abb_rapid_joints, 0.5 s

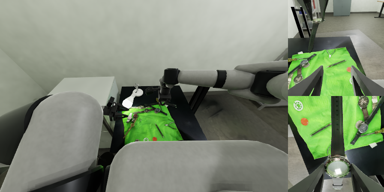R joints -62 34 -72 -112 2 72 -60, 453 -61 261, 1 0 -100, 100 -9 1, 41. L joints -16 70 -47 -93 49 -40 -71, 385 166 239, -3 -99 -16, -100 3 1, 43. Torso joints 647. Base. Camera 63 62 710, 70 0 -71, -1 -100 0
T_ROB_R: MoveAbsJ [-61.8,33.7,-71.8,-111.6,1.8,71.7,-59.5], vmax, fine, tool0;
T_ROB_R: g_MoveTo 40.9;
T_ROB_L: MoveAbsJ [-15.8,70.5,-46.7,-93.1,49.4,-39.7,-70.7], vmax, fine, tool0;
T_ROB_L: g_MoveTo 43.4;
Set_torso [647.0];
Set_base [0.0,0.0,0.0];

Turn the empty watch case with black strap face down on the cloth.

T_ROB_R: MoveAbsJ [-70.2,39.2,-72.7,-118.2,4.1,69.0,-65.8], vmax, fine, tool0;
T_ROB_R: g_MoveTo 0.0;
T_ROB_L: MoveAbsJ [-13.4,64.6,-46.0,-93.1,54.3,-41.4,-72.4], vmax, fine, tool0;
T_ROB_L: g_MoveTo 43.3;
